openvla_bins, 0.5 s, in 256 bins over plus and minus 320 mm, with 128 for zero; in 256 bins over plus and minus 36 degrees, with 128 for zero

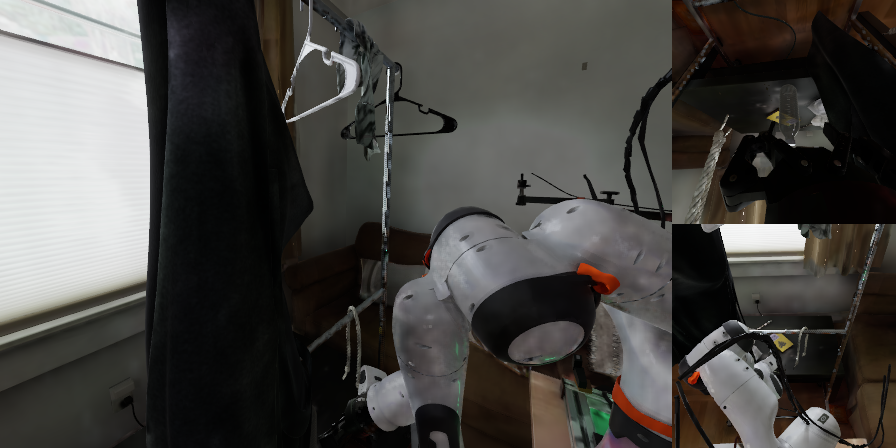R -7 526 691, -50 66 56, -67 11 -73, 81. Camera 840, 1 -98 -19

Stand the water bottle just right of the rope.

123 132 131 140 124 138 255
